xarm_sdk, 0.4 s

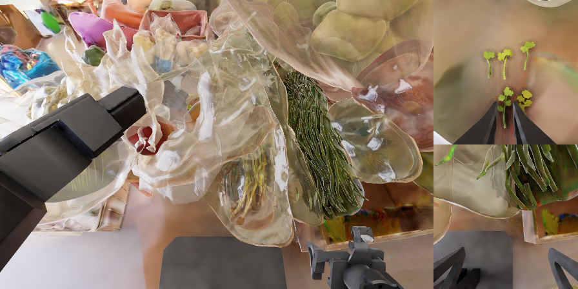R 237 -251 35, 61 0 -80, 0 -100 0, 99. L 705 161 19, 40 -22 -89, -48 -88 0, 19. Base. Camera 219 26 566, 50 0 -87, 0 -100 0
right.set_servo_cartesian([236.7, -250.7, 34.9, 180.0, -37.3, 0.0])
right.set_gripper_position(845)
left.set_servo_cartesian([705.0, 160.6, 19.1, 180.0, -27.4, -28.5])
left.set_gripper_position(161)
base.move(0.0, 0.0, 0.0)

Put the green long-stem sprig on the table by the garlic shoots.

right.set_servo_cartesian([236.6, -250.8, 35.0, 179.9, -37.3, 0.0])
left.set_servo_cartesian([696.1, 156.0, 50.5, 179.8, -25.9, -28.4])
left.set_gripper_position(173)
base.move(0.0, 0.0, -0.1)
